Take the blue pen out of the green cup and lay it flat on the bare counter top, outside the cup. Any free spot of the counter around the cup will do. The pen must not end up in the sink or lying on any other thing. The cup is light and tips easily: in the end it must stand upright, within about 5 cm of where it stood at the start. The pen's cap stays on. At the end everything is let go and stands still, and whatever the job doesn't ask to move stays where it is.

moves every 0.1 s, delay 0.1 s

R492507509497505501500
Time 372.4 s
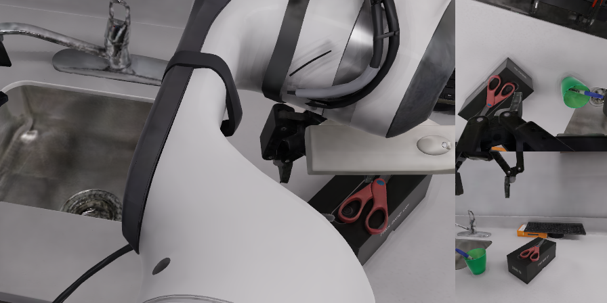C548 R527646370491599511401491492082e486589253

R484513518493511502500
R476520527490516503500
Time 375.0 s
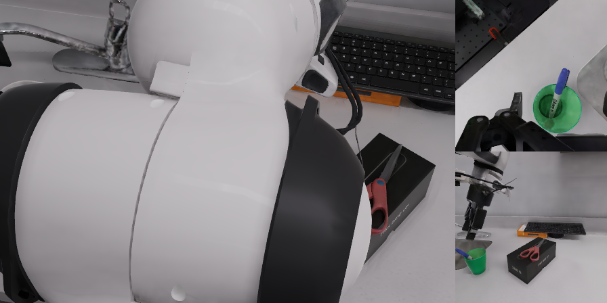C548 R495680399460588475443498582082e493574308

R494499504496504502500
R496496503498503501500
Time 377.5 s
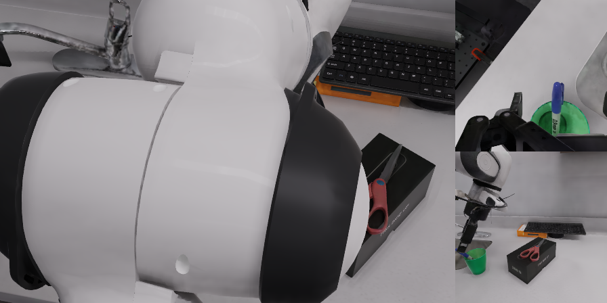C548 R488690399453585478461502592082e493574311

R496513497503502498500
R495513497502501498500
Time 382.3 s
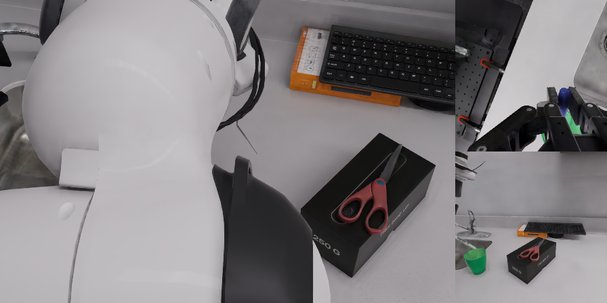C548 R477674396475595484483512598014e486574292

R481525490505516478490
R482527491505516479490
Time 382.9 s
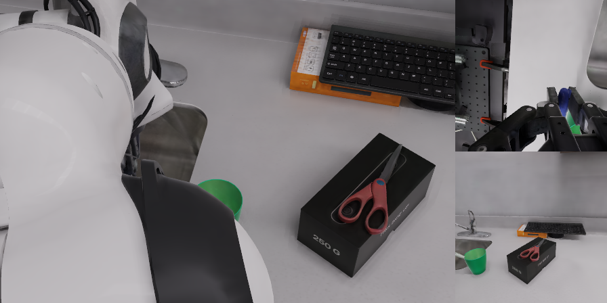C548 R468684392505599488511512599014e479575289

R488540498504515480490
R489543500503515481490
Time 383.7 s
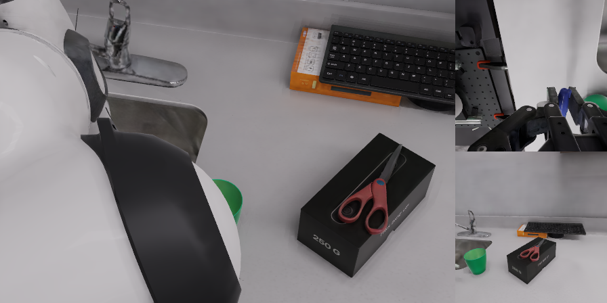C548 R466693390523596487529506596014e476575294

R512494500
R526487501
R527486501
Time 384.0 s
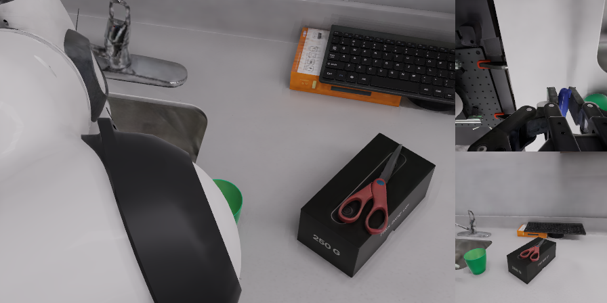C548 R468692390523596486529507595014e476575294

R532482508
R535481514
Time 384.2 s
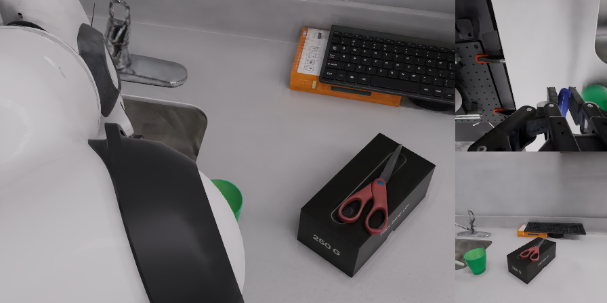C548 R472691391523596486530507595014e477575293

R538479518
R530484515
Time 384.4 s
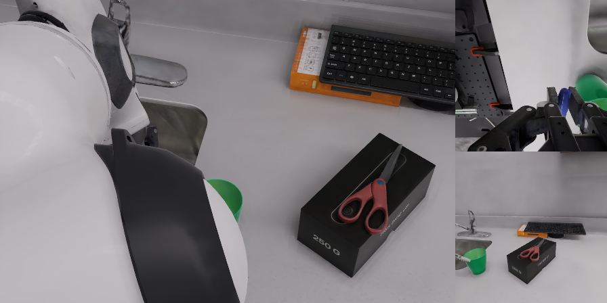C548 R477688393523596486530506595014e477575293

R528487520500497500490
R526490526500496499490
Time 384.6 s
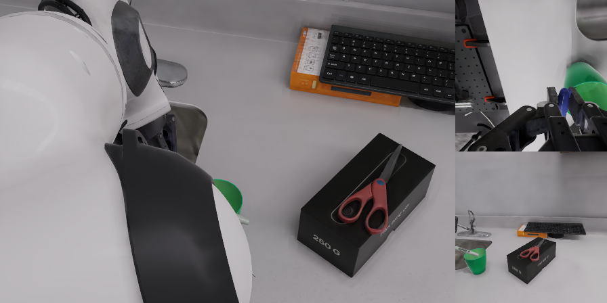C548 R482686395524596487530506595014e477575294

R528492532500495498490
R521496528499495499490
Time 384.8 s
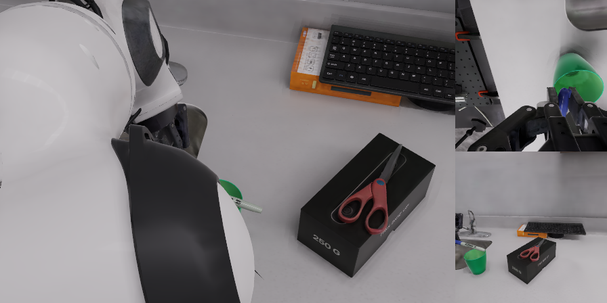C548 R487684399526596488529504595014e478575295

R520500532499495499490
R519503536499495498490
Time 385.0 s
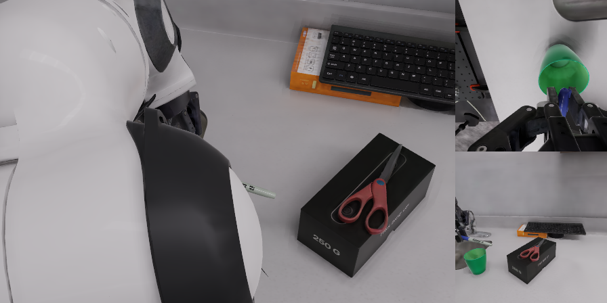C548 R491683403528595488528504596014e479575299

R521505542500494498490
R515506536500495499490
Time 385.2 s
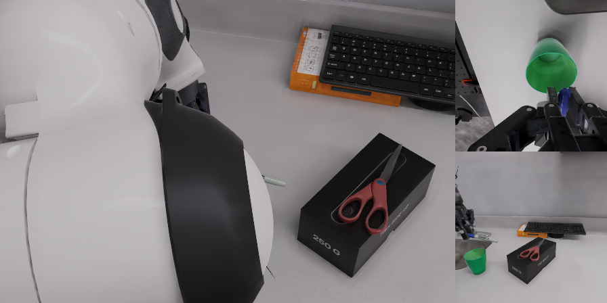C548 R494682407530595489527503596014e480574303

R514511539500495499490
R513514542501495498490
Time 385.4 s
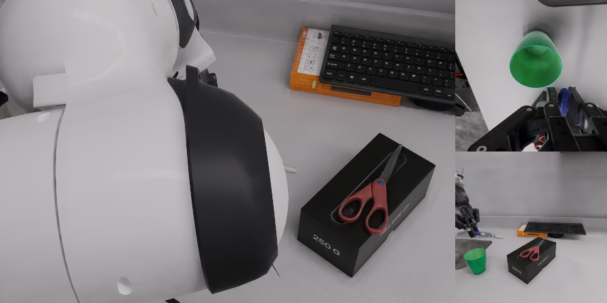C548 R498683412532594488525503597014e483575308

R514517547502494498490
R508516539502496499490
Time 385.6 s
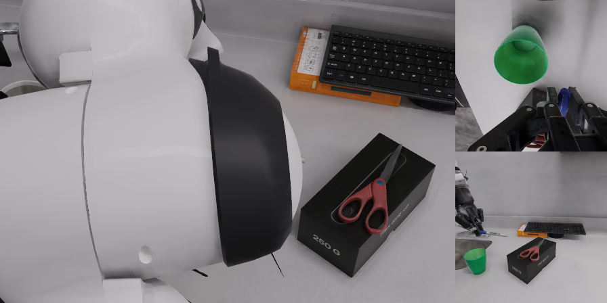C548 R501684417535593489523503597014e485575313

R507522539501496500490
R506527539502496499490
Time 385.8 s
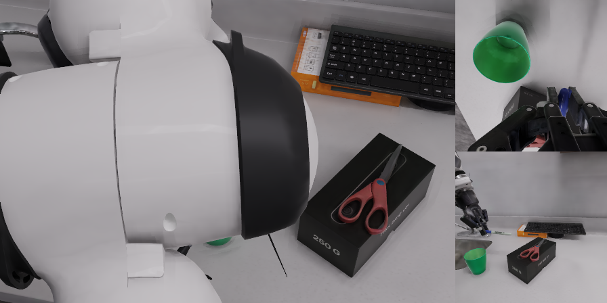C548 R504686422536593490521503598014e488576319

R507531543502496499490
R504527535502497500490
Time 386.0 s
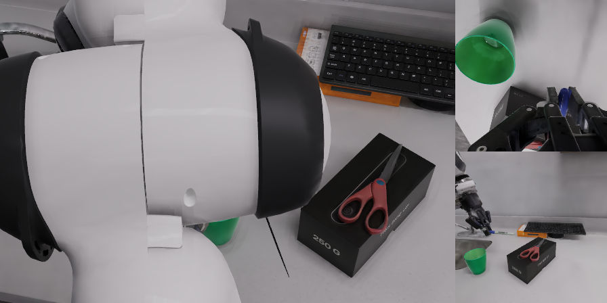C548 R506689426538592490520502598014e490577324

R502532532501498502490
R501537531502498502490
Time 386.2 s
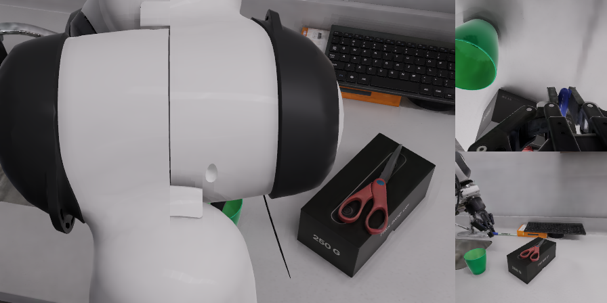C548 R507693431540591491519502598014e493579329

R501539530502498502490
R498533524502498502490
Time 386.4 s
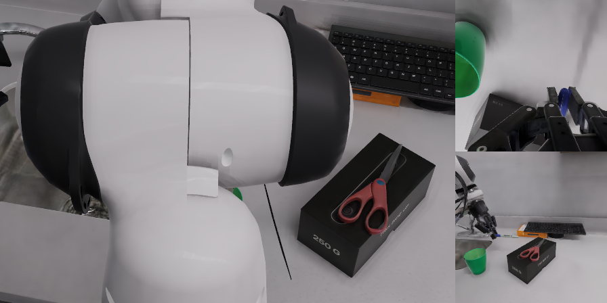C548 R509697434540591491519502598014e495581334

R496531519501498502490
R493527516502498502490
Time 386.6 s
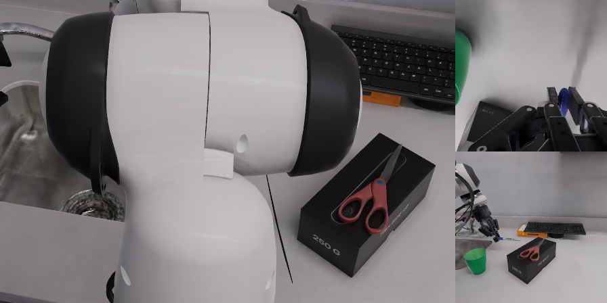C548 R510702437540591491519502598014e498584338

R492525514502498502490
R492522512502498502490
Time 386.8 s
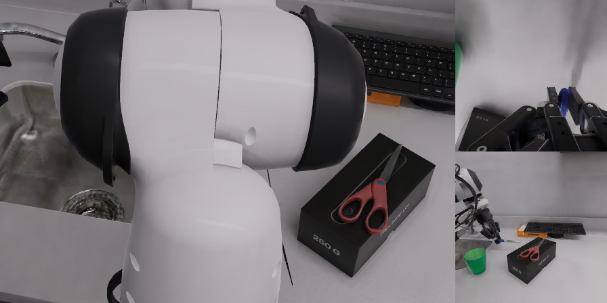C548 R511706438539591490519502598014e499585341

R492519511502498502490
R492516509502498502490
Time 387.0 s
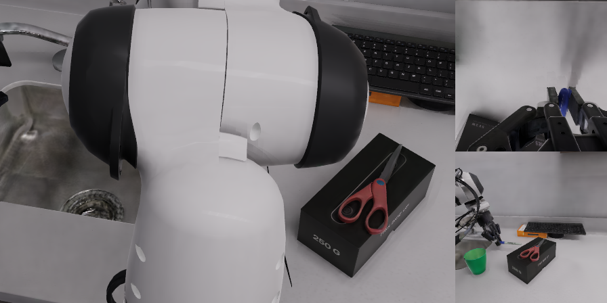C548 R511709439539591490519502598014e500587343

R492514508502498501490
R492513507502498501490
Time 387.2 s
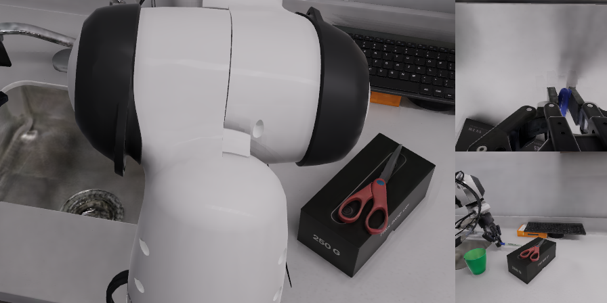C548 R511711439539592490519502598014e500587345

R491513507502498501490
R491513507502498502490
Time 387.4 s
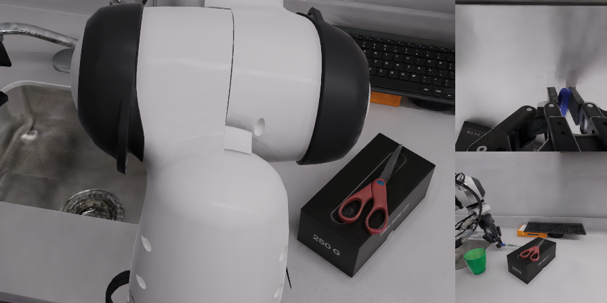C548 R511712440540591490519502598014e500588346

R492511507502498502490
R492508506502498502490
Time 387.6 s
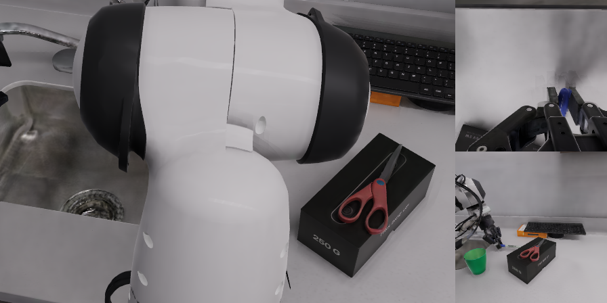C548 R511714440539591490519502598014e501589346

R492506506502498502490
R492504505502497501490
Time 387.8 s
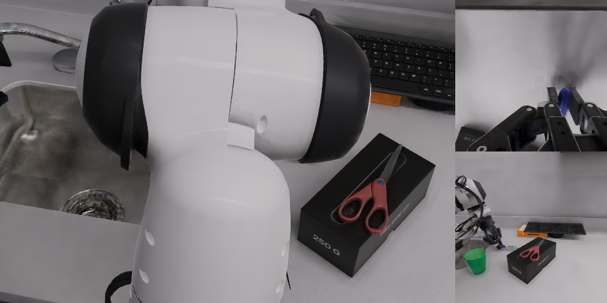C548 R511714440539591490519502598014e501589347

R491503505502497501490
R491503505502498501490
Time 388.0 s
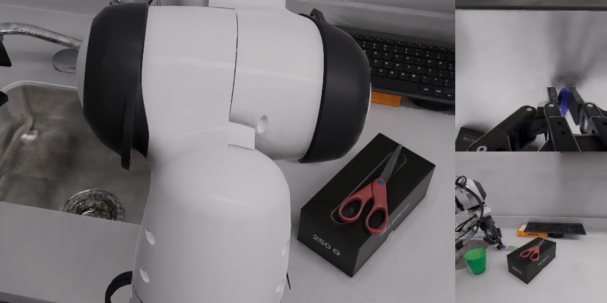C548 R511715440539591490519502598014e501589347

R493503503
R496503501
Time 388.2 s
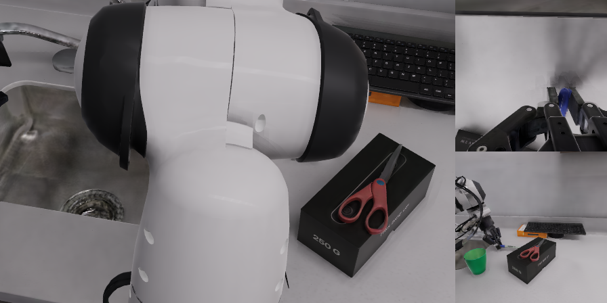C548 R509715441539592492518501598014e500589347

R498502500
hold
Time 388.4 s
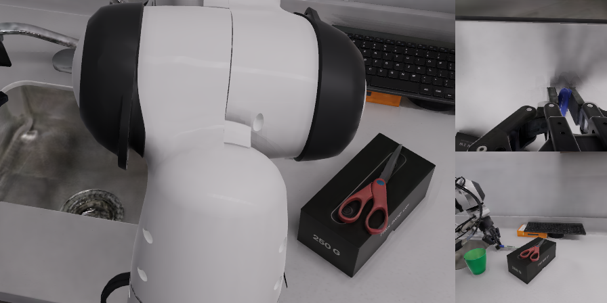C548 R509715442539592492517501598014e500589348

hold
hold
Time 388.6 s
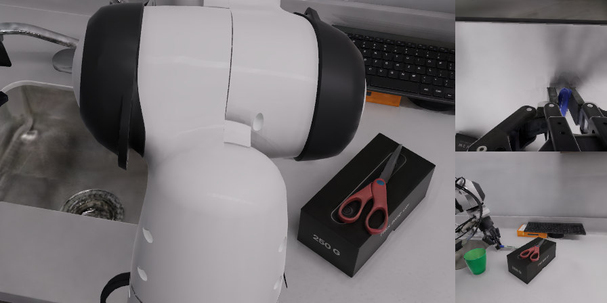C548 R509716442539592492517501598014e500590348

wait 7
R500499499500500500528
R500499499500500500528
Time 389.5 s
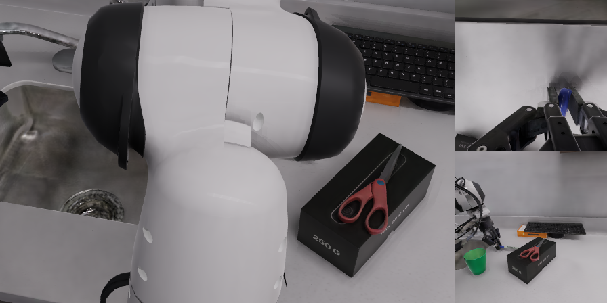C548 R509716442539592492517501598014e500590348

R500499499500500500527
R500499499500500500519
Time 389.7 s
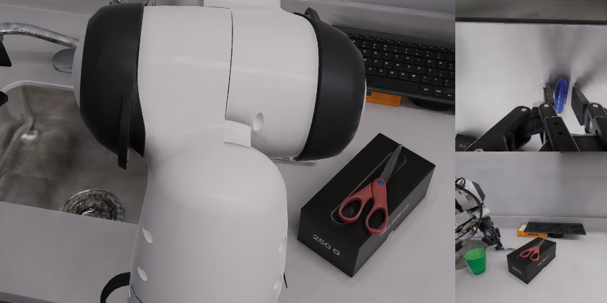C548 R509716442539592492517501598026e500590348

R500499499500500500511
hold
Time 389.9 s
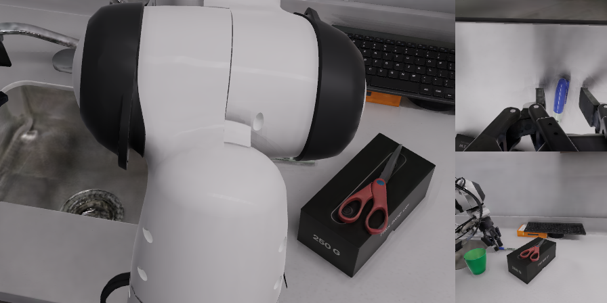C548 R509716442539592492517501598040e500590348

hold
hold
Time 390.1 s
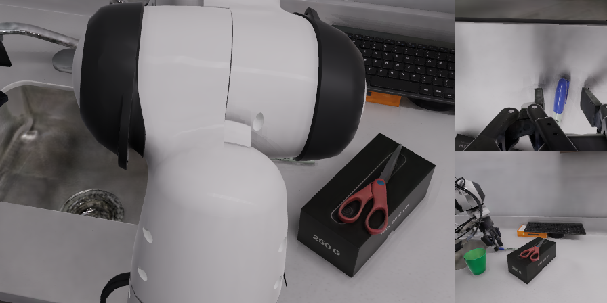C548 R509716442539592492517501598041e500589348

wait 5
R499487500500500501525
R497475501500500501525
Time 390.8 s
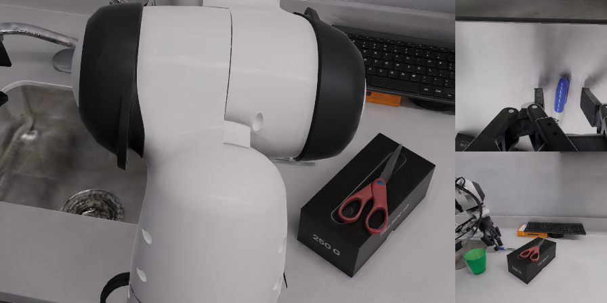C548 R509715441539592492518501598042e500589347

R495456501500499501539
R494442500499499500530
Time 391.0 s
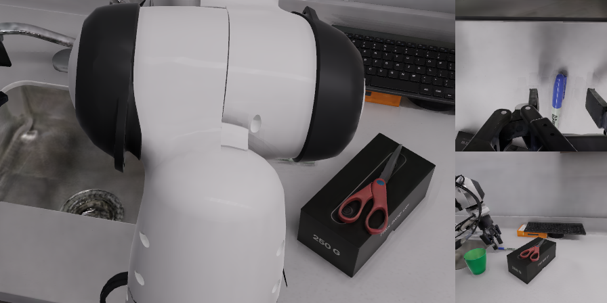C548 R508712442538592493518499598056e499588346

R494438498498499499522
R493440497497499499514
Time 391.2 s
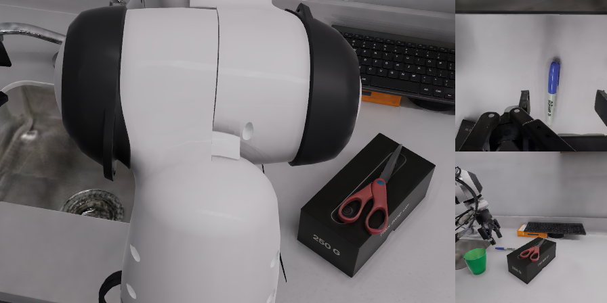C548 R508704443538592495518498598073e498586342

R495460497497498500505
R497479498497498500500
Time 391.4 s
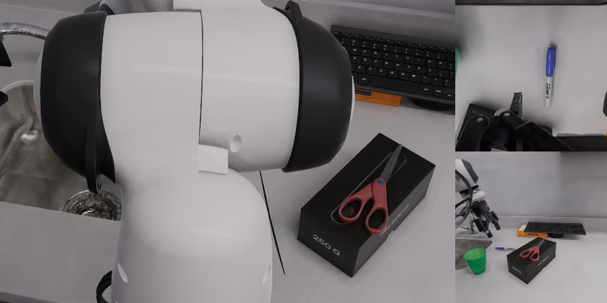C548 R507695443538592495518497598082e496583338

R499494498496499500500
R500501498496499500500
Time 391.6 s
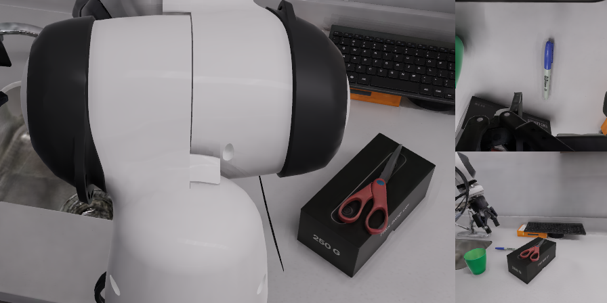C548 R506691443539592496518497598082e495582336

R499502498495499500500
R499502498496499501500
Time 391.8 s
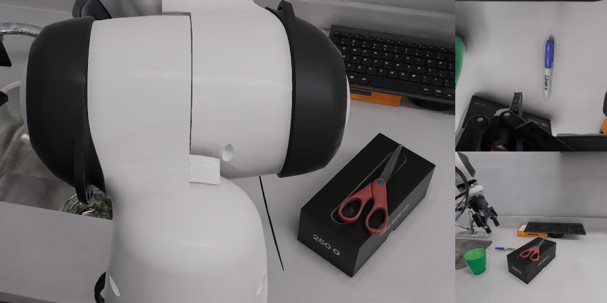C548 R506691442539592496518497598082e495582336

R498502500497499501500
R498501503
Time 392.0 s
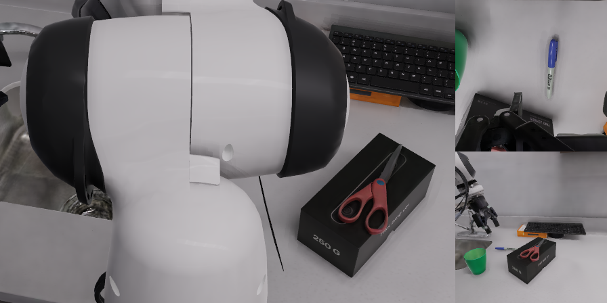C548 R506691441539592494517499598082e495582336

R499501504
R499501504
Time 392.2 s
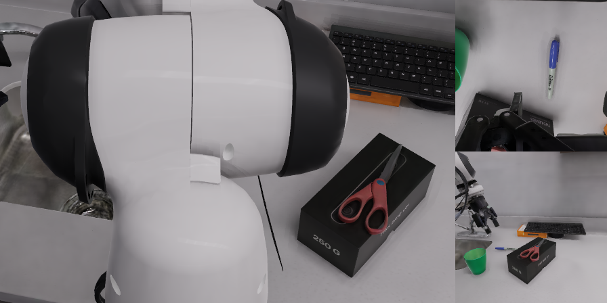C548 R506692441539592494517500599082e495582336

R500501503
hold
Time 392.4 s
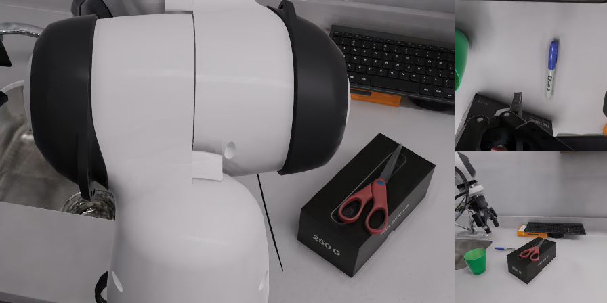C548 R506692442538592493517500599082e495582337

hold
hold
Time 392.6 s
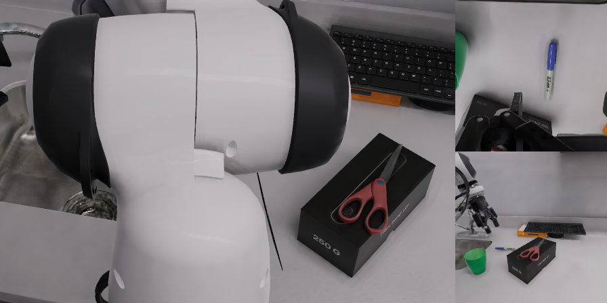C548 R506692442538592493517500599082e495583337

hold
hold
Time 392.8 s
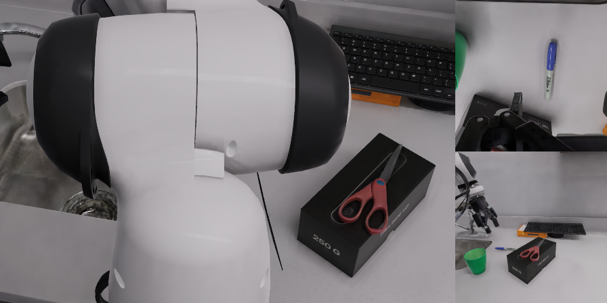C548 R506692442538592493517500599082e495583337

hold
hold
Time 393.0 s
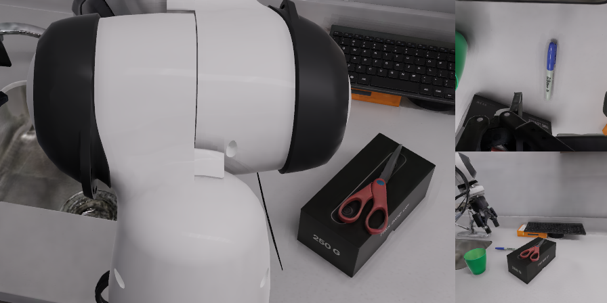C548 R506692442538592493517500599082e495583337

hold
hold
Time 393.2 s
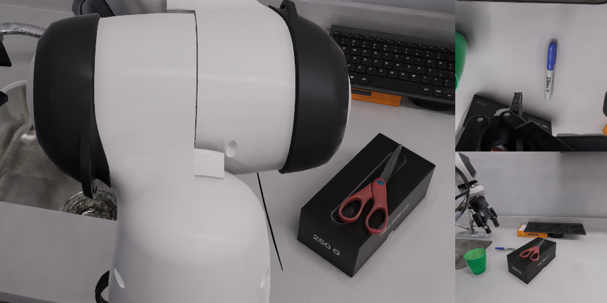C548 R506692442538592493517500599082e495583337

hold
hold
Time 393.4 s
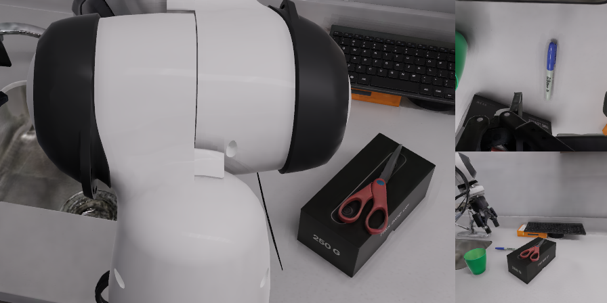C548 R506692442538592493517500599082e495583337

hold
hold
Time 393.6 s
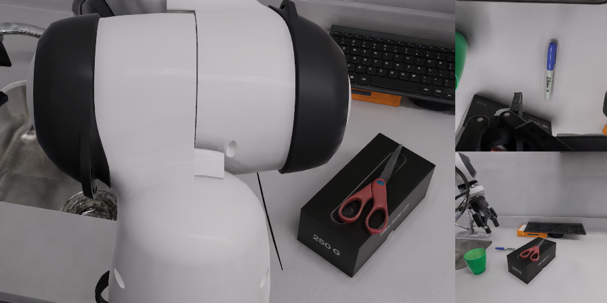C548 R506692442538592493517500599082e495583337

hold
hold
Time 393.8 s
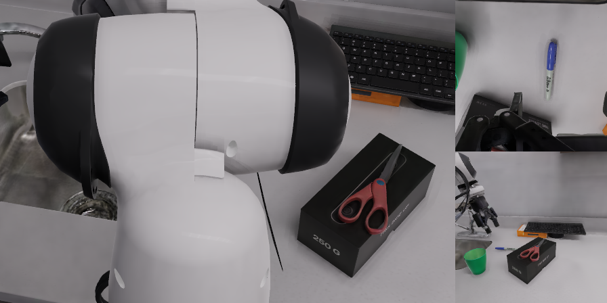C548 R506692442538592493517500599082e495583337

done
